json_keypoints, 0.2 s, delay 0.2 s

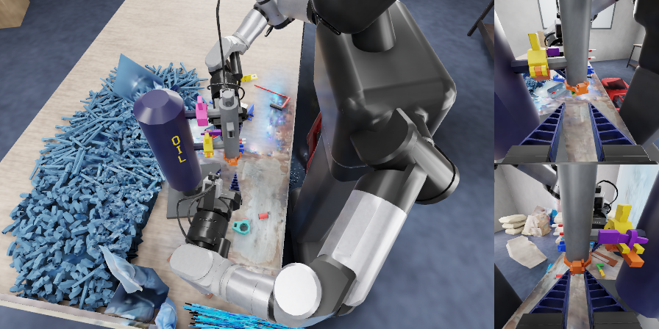R 302 -30 214, -10 98 -15, 99 11 2, 24. L 314 68 206, -25 -96 -13, -97 25 0, 43. Camera 278 469 887, -3 -53 -85, -100 5 0
{"right": {"points": [314.3, -147.7, 231.8, 279.9, -32.1, 213.5, 323.8, -27.4, 214.1]}, "left": {"points": [343.7, 183.7, 221.9, 283.5, 76.3, 206.4, 344.6, 60.6, 206.2]}}

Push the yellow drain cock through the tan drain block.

{"right": {"points": [314.3, -146.9, 232.4, 272.2, -32.1, 214.2, 331.0, -25.7, 215.1]}, "left": {"points": [343.7, 183.5, 221.9, 283.4, 76.2, 206.4, 344.6, 60.5, 206.3]}}
